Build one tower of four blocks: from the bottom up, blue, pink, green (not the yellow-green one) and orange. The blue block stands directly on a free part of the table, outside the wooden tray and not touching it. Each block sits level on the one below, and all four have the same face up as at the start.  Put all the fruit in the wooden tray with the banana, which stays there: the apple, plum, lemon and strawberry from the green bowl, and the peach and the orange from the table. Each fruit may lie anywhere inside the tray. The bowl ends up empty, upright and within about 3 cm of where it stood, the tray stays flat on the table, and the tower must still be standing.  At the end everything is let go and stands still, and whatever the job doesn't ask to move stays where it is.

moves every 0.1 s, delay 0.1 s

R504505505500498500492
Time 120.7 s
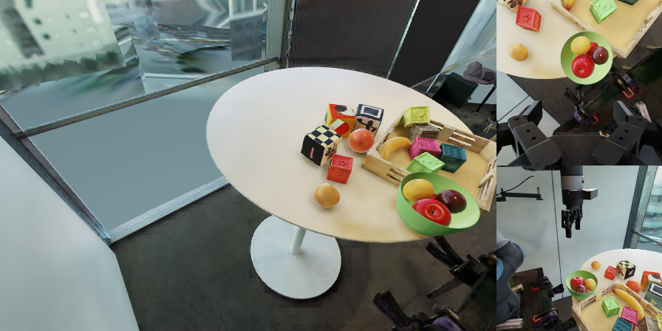C546 R594551317498600501599502486085

R509509511500496500492
R519520523500490500492
R528530533499485500490
R538542545499475500500
R546550554499467500500
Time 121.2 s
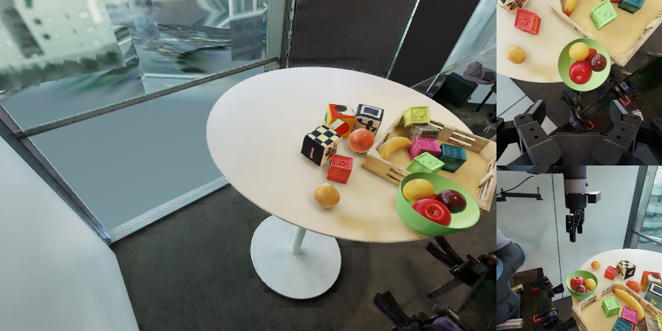C546 R598556323498600501600502495077

R552556560499460499500
R556560563499454499500
R557562564499450499500
R558563565499448499500
R559563565499447499500
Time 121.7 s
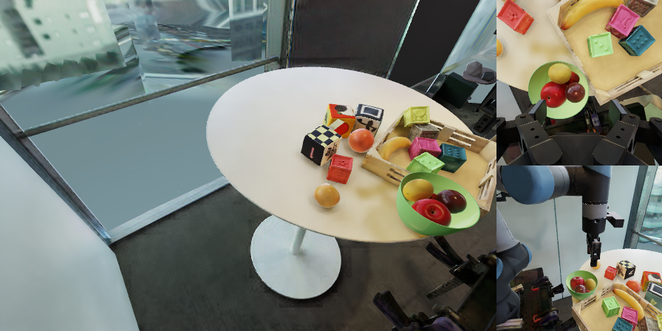C546 R612570340498600501594501534075

R559563566499448499500
R558562564499452499500
R556560562499455499500
R550553555499464500500
R544547549500470500500
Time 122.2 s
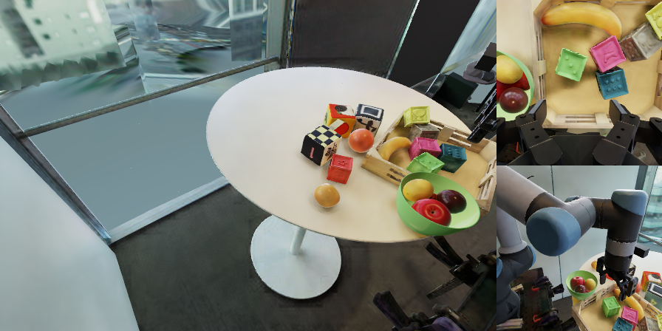C546 R629588360499600500565501576075

R534537538500479500500
R526528529500485500500
R517519518500491500500
R510512511500495500500
R505507505
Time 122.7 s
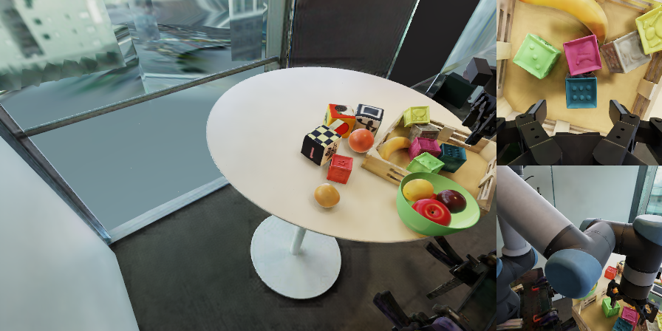C546 R639598371500600500546500589075

R503504502
R501503501
R501502500
hold
hold
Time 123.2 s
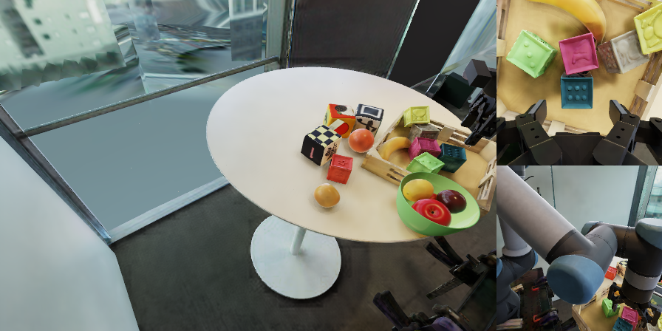C546 R640599372500600500545500589075

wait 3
R499508499
R499516498
R499528498
R499538497
R499540498
R499538498
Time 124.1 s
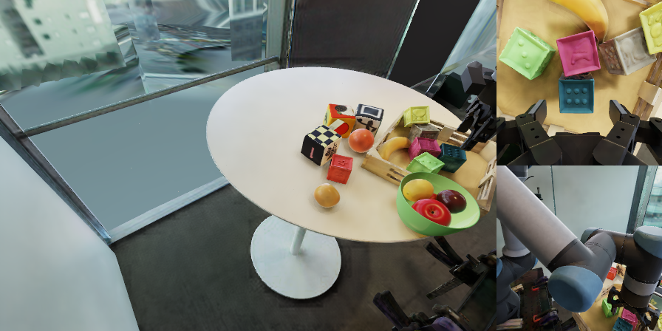C546 R640606372500600500545500589075

R499535498
R499532498
R499527498
R499523498
R499517498499500500460
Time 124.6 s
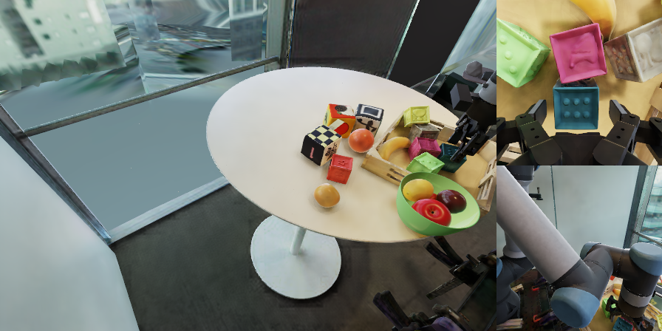C546 R640615372500600500545500589075

R499511498499500500460
R499507498499500500460
R499504498
R499503498500500500460
R499502498500500500460
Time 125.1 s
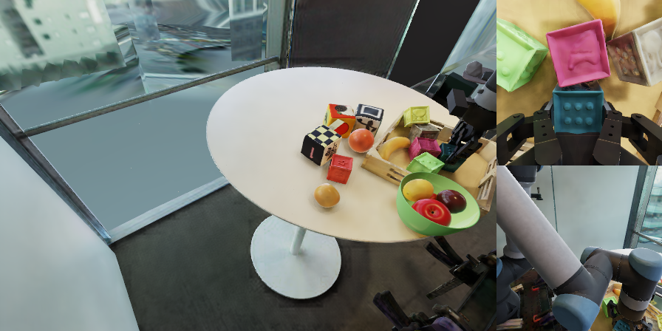C546 R640618372500600500545501589044

R499501497500500500460
R499501497500500500460
R499501497499500500460
R499501497
R499501497
R499493498
R499485498
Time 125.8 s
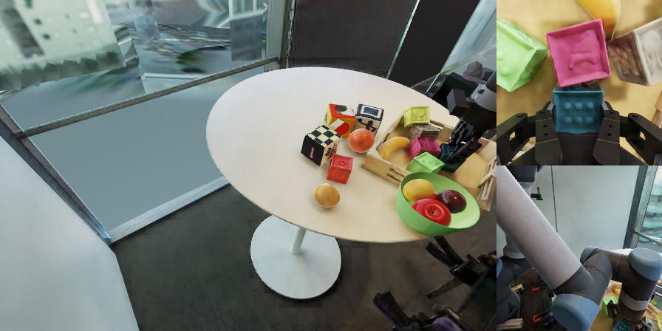C546 R640618372500600500545500589044

R499466497
R499449498
R496438499500499500490
R493433500
R480437499501497500490
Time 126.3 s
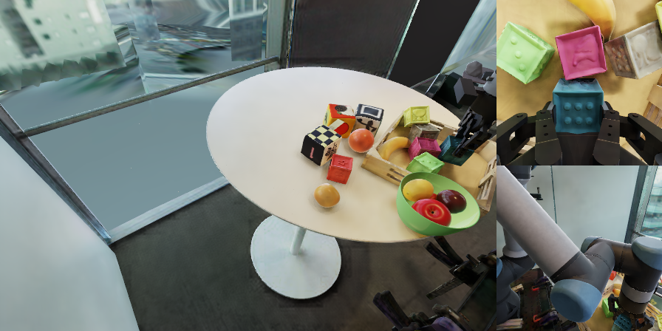C546 R640606372499600498545502589044

R467443498501496500490
R445453497501495500490
R427461496501493500490
R411470495501492500490
R400478494501490500490
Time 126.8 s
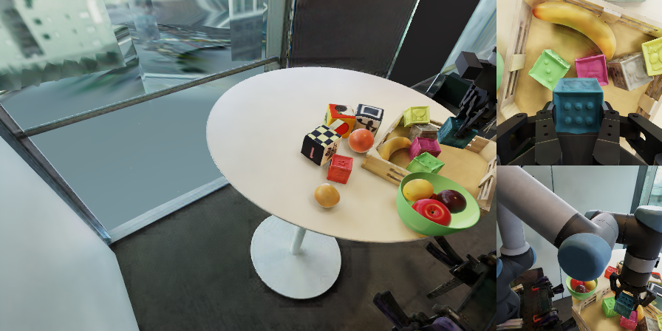C546 R626593371499600498540502592044

R393484494501489500490
R389488493501488500490
R386492493501487500490
R385495493500487500490
R385497493500487500490
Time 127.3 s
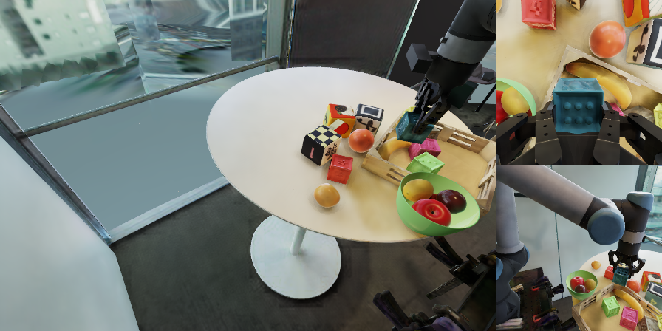C546 R594589369500600499529501596044

R385500492500487500490
R386504492500487500490
R388507492500487500490
R394513493500488500490
R400518493500489500490
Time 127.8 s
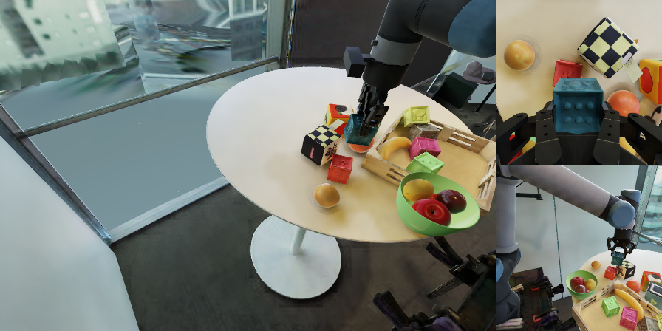C546 R560590368500600499516501599044

R410524494500490500490
R419529494500492500490
R431538495500493500490
R441545496500494500490
R456550497500495500490
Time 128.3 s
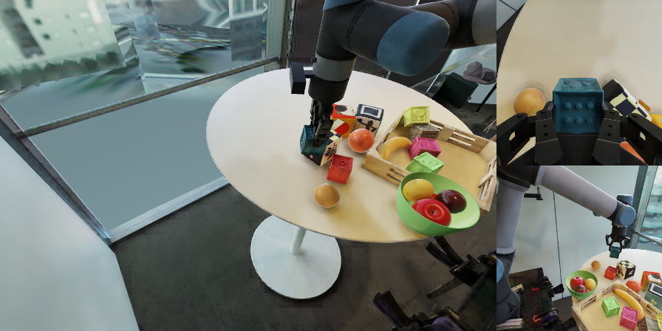C546 R535599366500600499507501600044

R468553498501495500490
R479550499501496500490
R488546499
R494537499
R497529499
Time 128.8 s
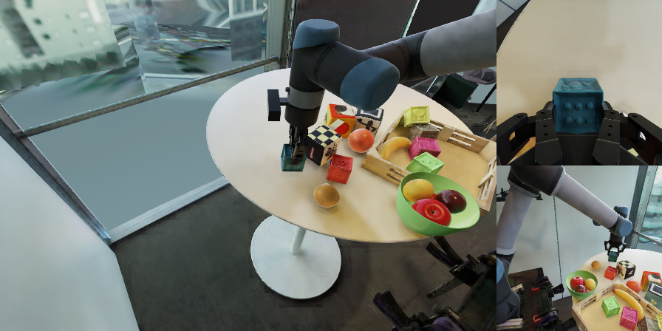C546 R528613366500600499503501600044

R499520499500500500526
R499513499500500500526
R500507498500500500526
R500504498500500500526
R500502498499500500525
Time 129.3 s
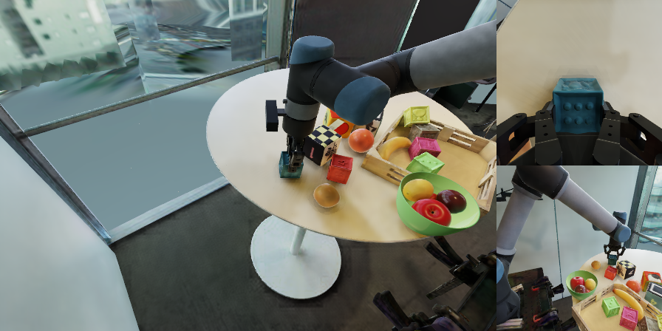C546 R527618366500600500503500600060

R500502498499500500510
R500501498
hold
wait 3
R500490501
R500480501
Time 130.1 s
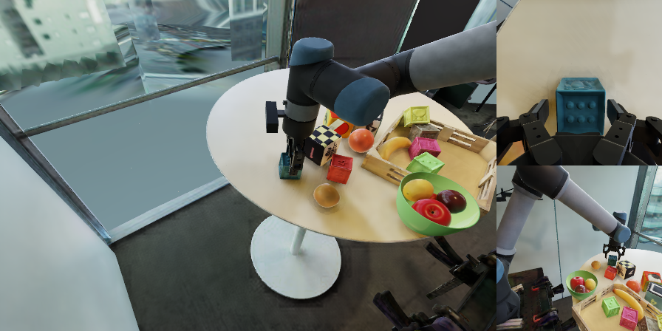C546 R527619365500600499503501600070

R503465502501503500507
R506451503501506500507
R521447505501512500507
R535447508501518500507
R558454511501528500500
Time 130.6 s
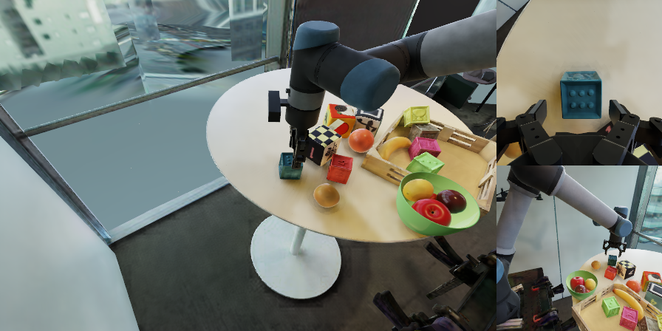C546 R529610365500600498507502600076

R577462513501537500500
R593473515501547500500
R603481516501554500500
R607488516501558500500
R607492515502561500500
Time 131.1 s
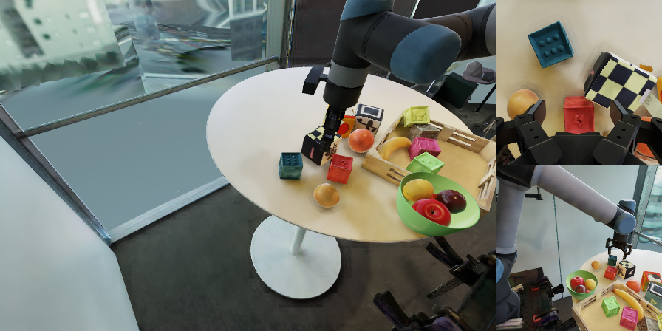C546 R555600369500600498550502586077

R607495515502562500500
R606496515502563500500
R608497515501563500500
R611497516501563500500
R612497516501560500500
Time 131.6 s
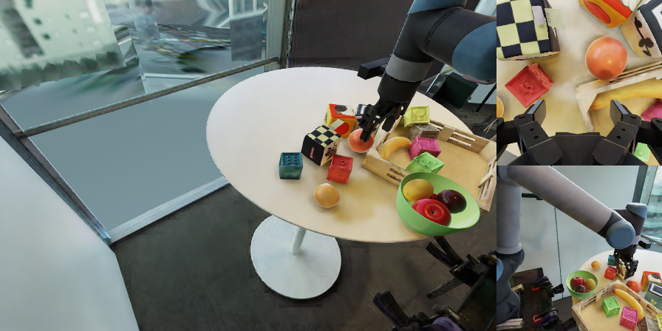C546 R584600373499600499590501544077

R612497516501556499500
R602497514501547499500
R592497513501539499500
R572497510501528500500
R556497508501520500500
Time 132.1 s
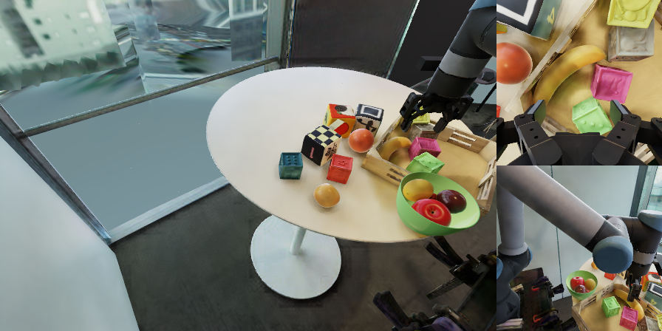C546 R617600378499600499599501488077

R537497505501512500500
R522497504501507500500
R512497502501504500500
R506497502
R504497501
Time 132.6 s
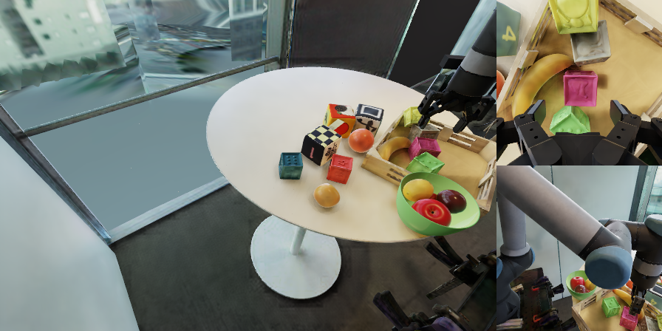C546 R626600379499600499598501478077

R502497501
R502497501
R501497501
R500498501
hold
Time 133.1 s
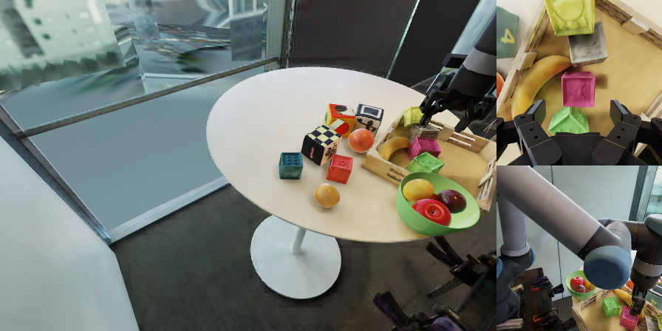C546 R626599380499600500597501477077

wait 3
R500508500
R500517501
R500529501
R500540500
R500542500
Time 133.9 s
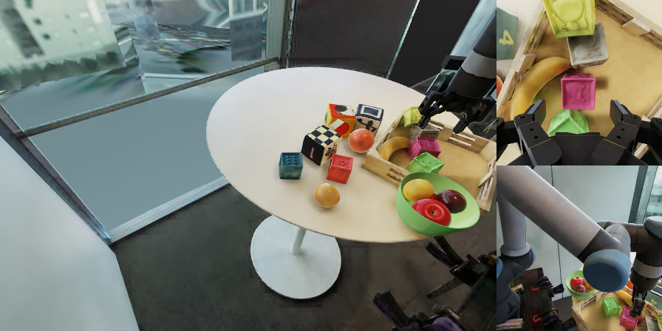C546 R626603380499600500597501477077

R500541499
R500537499
R500534498
R500530498
R499526498
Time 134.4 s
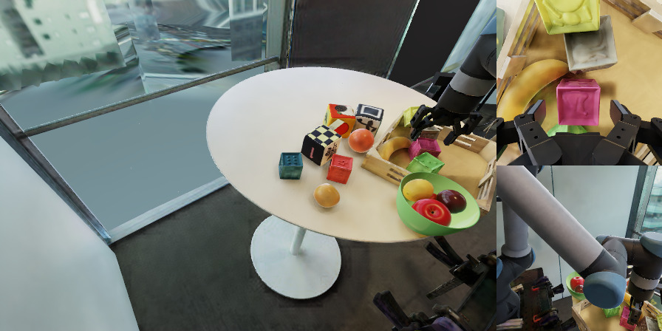C546 R626613380499600501597501477077

R499519498499500500460
R500514498499500500460
R500510498499499500460
R500507498
R500506498499499500460
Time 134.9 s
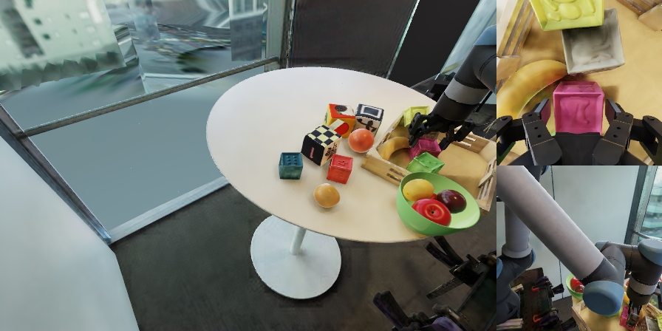C546 R626617380499600501597501477058

R500505498499500500460
R500505498499500500460
R500505498499500500460
R500505498499500500460
R500505498
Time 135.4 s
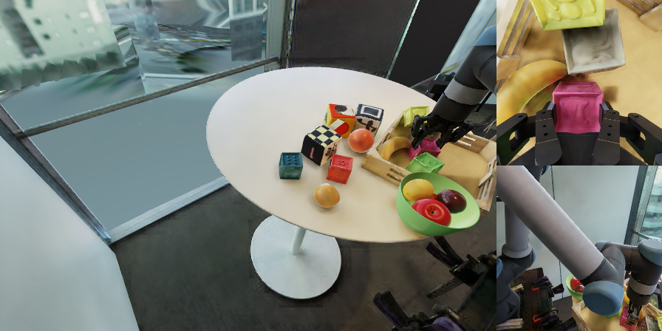C546 R626617380499600501597501478044

R500496498
R500488498
R500470498
R500453499
R497444499
R494440500
R475445497500499500490
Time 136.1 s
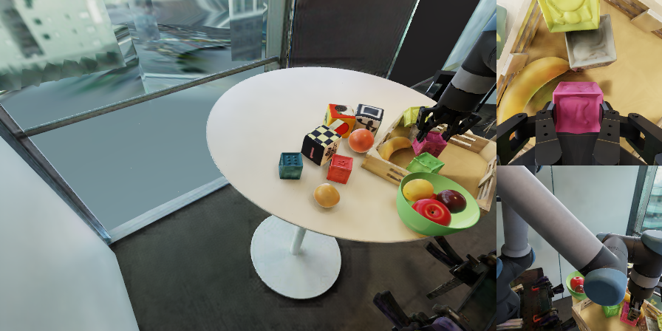C546 R626607380499600499597501478044

R458452495500498500490
R434463491501497500490
R415472489501495500490
R401480487501494500490
R393485485501494500490
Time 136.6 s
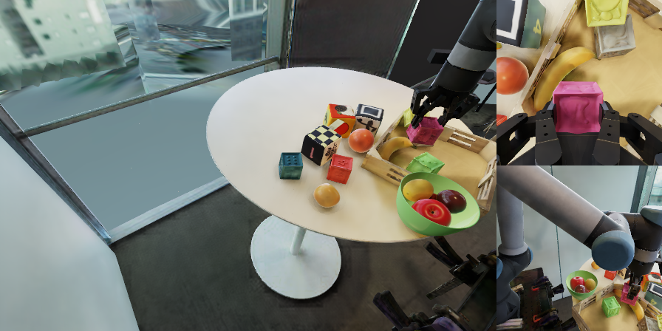C546 R612596378499600499598501480044

R389488484500493500490
R387491484500493500490
R386493484500492500490
R386494484500492500490
R386495484500492500490
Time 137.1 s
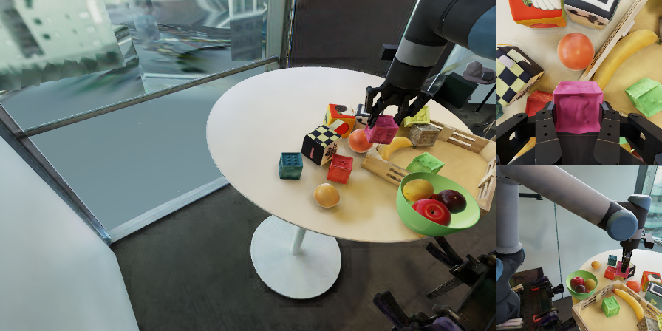C546 R576592373499600500599501488044

R386495483500493500490
R388498483500493499490
R389500484500494499490
R402508485500495499490
R414514487499496500490
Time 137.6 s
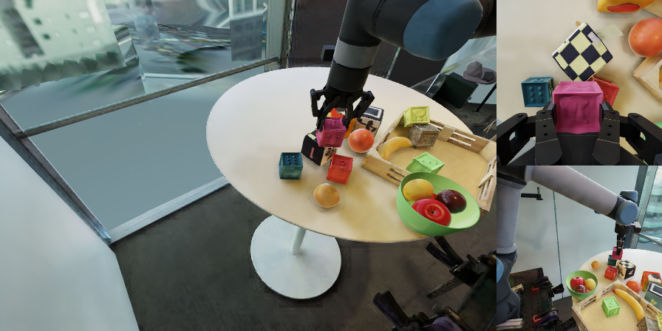C546 R542591368499600500600501495044

R438520490499497500490
R458522494
R475518496
R486513498
R492508500
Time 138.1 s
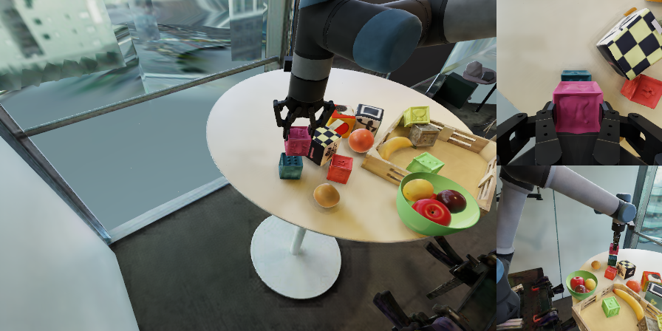C546 R527596366499600499600501498044

R496504500
R497502501
R498501501
hold
hold
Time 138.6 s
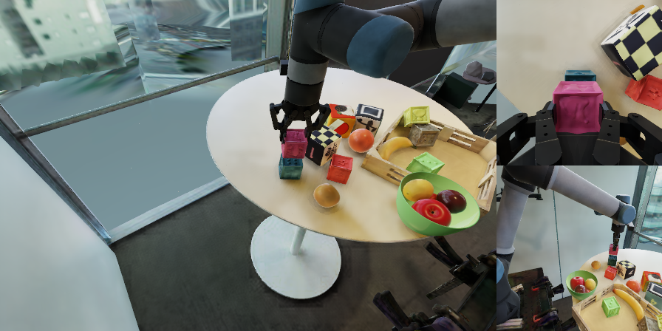C546 R526598366499600499600501498044

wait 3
R502506501
R503512503
R503516503
R503520502
R503520501
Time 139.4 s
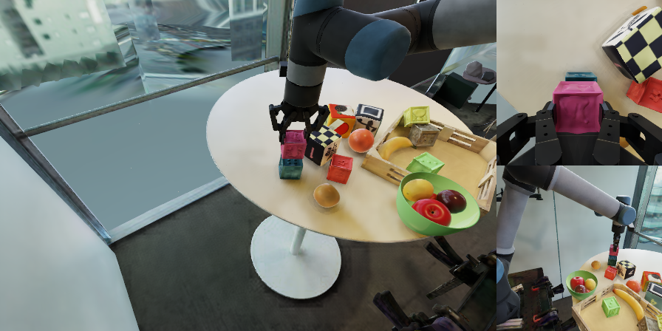C546 R526600367499600500600501498044

R503519500
R502514500500500500526
R502510500500500500526
R502507499500500500526
R502505499500500499526
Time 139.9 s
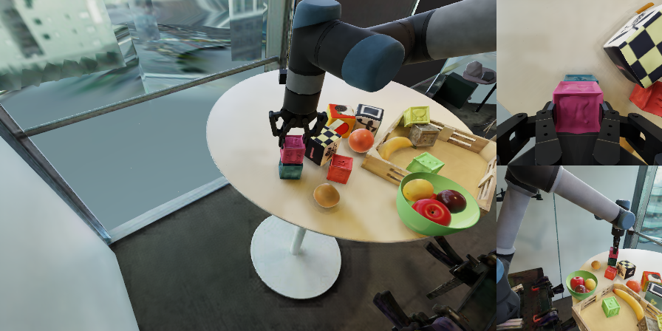C546 R526604367499600500600501498045

R502504499500500499525
R502503499500500499510
R502502499
hold
hold
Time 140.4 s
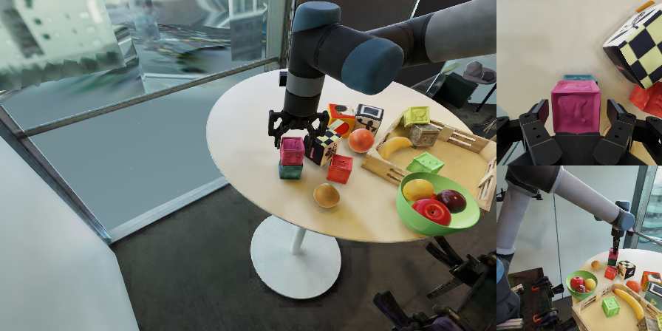C546 R527605367500600500600500498070

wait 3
R499489500
R499480501
R502468501500500501507
R505457501500499501507
R524458500500497501507
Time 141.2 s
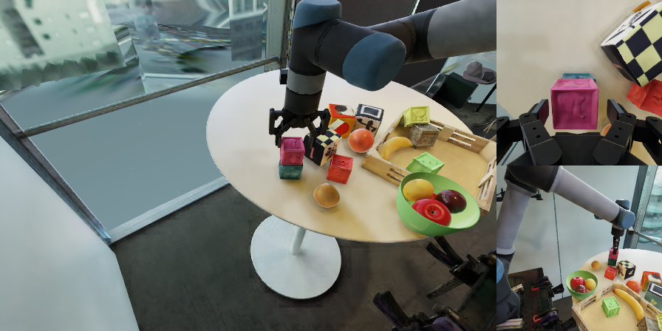C546 R527601366500600499600500498070

R542462499500494501507
R567473499501490501500
R586485497501487501500
R600495496501484500500
R608502495500481500500
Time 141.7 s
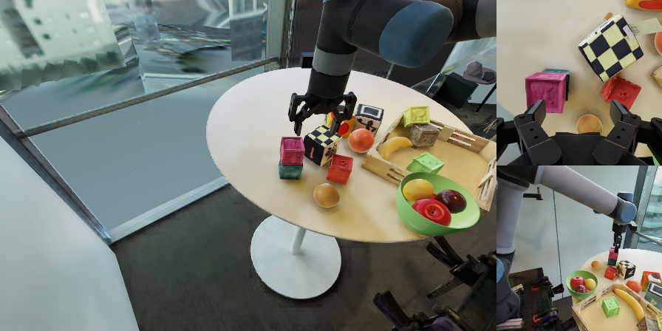C546 R545593366500600499600500507077

R612506495500480500500
R614508494500478500500
R615509494501478501500
R615509494501478501500
R614509494501480501500
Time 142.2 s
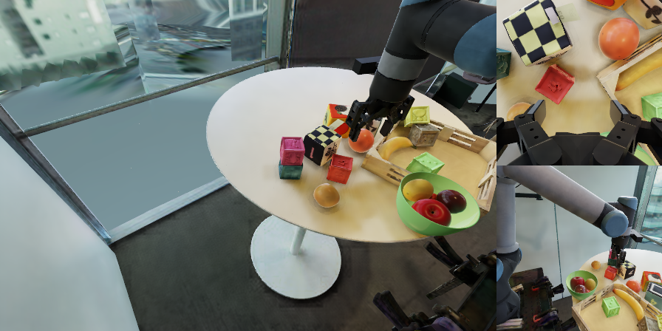C546 R578596365500600499596501528077

R612509494501481500500
R600508495501484500500
R590507495500487500500
R570505496500491500500
R554503497500494500500
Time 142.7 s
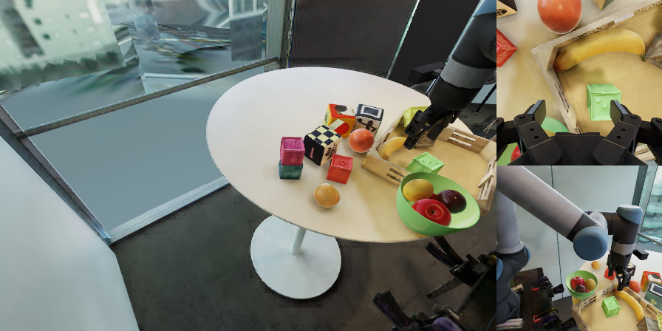C546 R609599363500600499590501544077

R535501498501496500500
R521500499
R511499500
R506498501
R503498501
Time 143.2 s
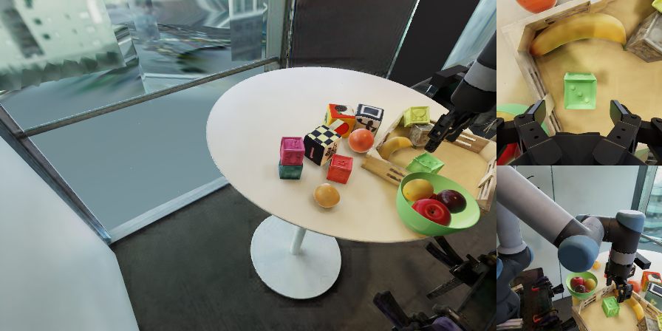C546 R617600363500600499588501547077

R502498501
R501498501
hold
hold
hold
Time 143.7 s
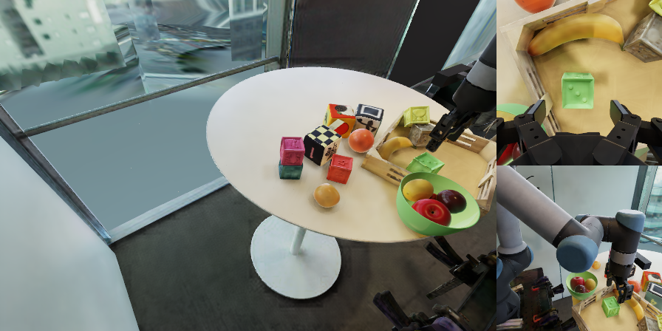C546 R618599363500600500588500548077

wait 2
R500508499
R500517499
R500529499
R500539499
R500541499
R500539499
R500536499
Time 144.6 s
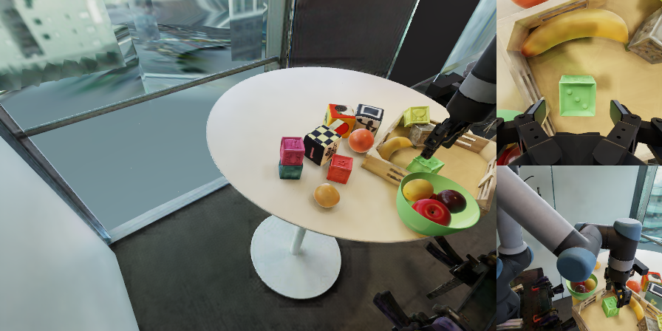C546 R618608363500600500588500548077

R500533499
R500529499
R500525499
R500518499499501500460
R500513499499501500460
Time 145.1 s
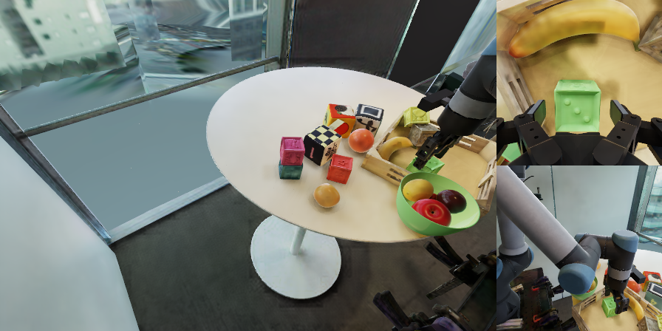C546 R618615363500600500588500548077

R500509499499501500460
R500506498
R500504498499500500460
R500504498499500500460
R500504498499500500460
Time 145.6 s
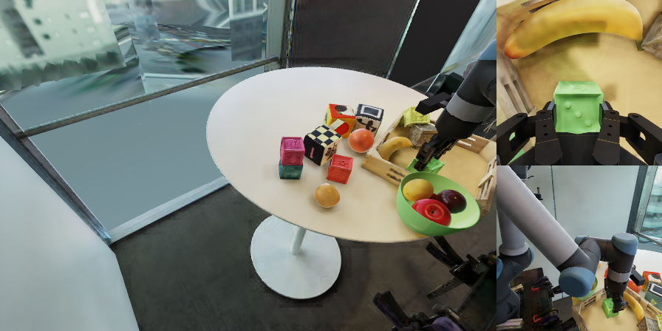C546 R618617363500600500588500547044

R500504498499500500460
R500504498499500500460
R500504498
R500496498
R500488498
R497473498499501500490
R494460499499502500490
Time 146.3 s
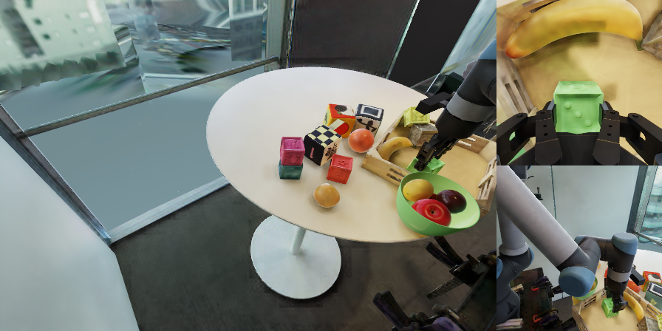C546 R618616363500600500588500547044

R483451501500504500490
R473447502500505500490
R457448502500507500490
R444450503500509500490
R427455503500512500490
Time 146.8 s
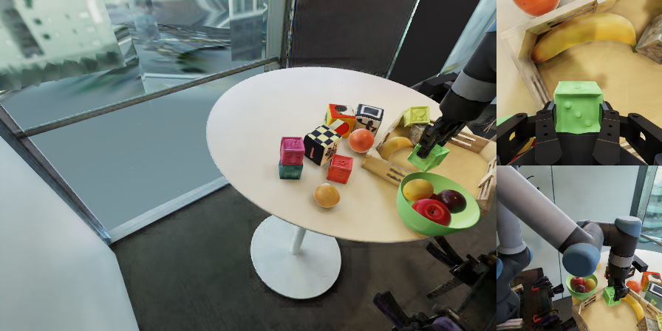C546 R610602363500600499591501542044

R414459504500514500490
R403465504501516500490
R396470504501518500490
R392476504500519500490
R390481504500519500490
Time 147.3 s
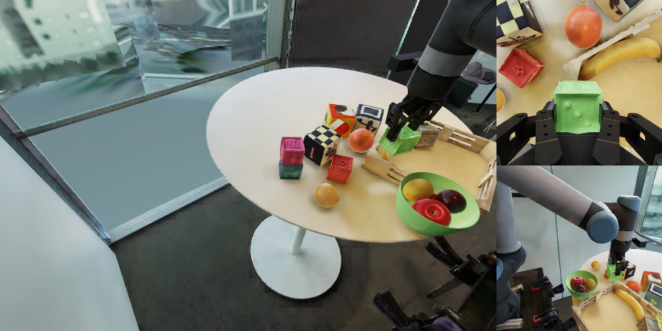C546 R583591364499600500596501527044

R389484503500519500490
R388486503500518500490
R390487503500517500490
R392488503500515500490
R404489503500512500490
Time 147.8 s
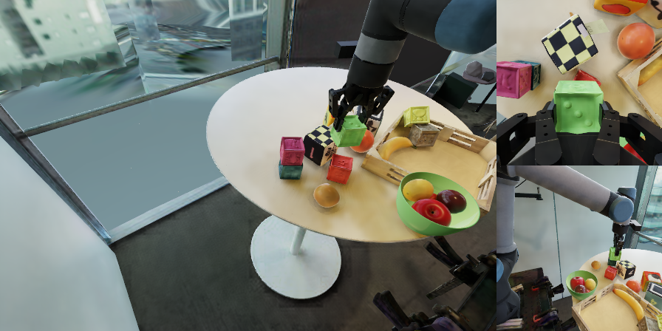C546 R554587365499600500600501510044

R414491502500510500490
R433493501500507500490
R449495501500505500490
R466497500499503500490
R480499500
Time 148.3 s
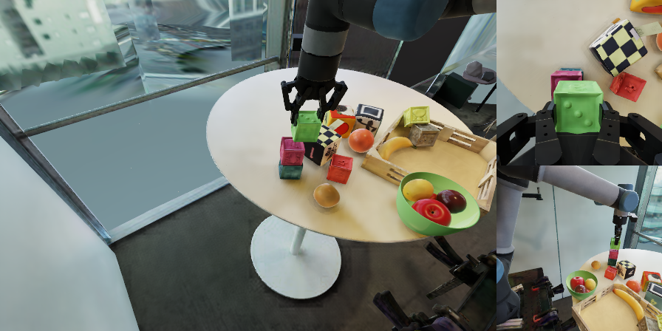C546 R530584366499600500600501500044

R489500500
R494500500
R496500500
R497501500
R498501500
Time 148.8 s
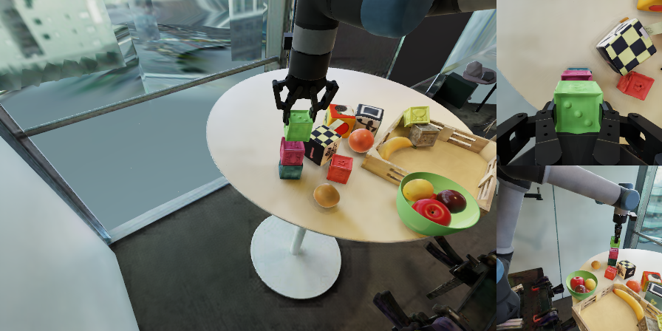C546 R527584366499600500600501499044

hold
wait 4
R500506501501503500490
R500512502501506500490
R500517502501507500490
R500520501500506500490
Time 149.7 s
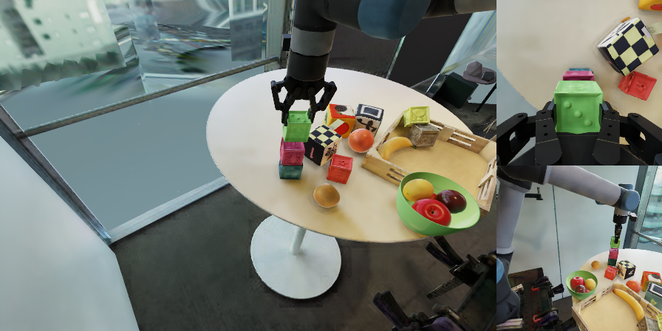C546 R526585367499600500600501496044

R500520500500505500490
R501518500
R501514500500502500526
R501510500500501500526
R501507499500500499526
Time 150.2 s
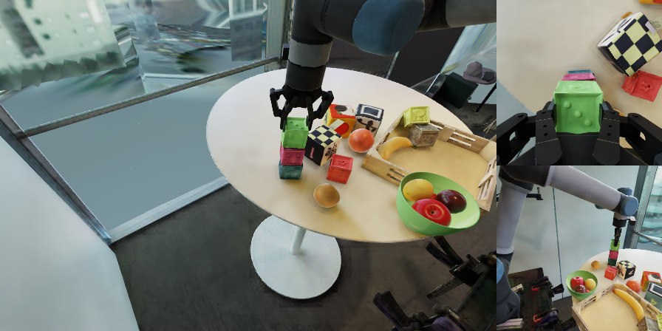C546 R526590367499600500600501492044

R501504499500500499526
R501503499500500499525
R501502499500500500510
hold
hold
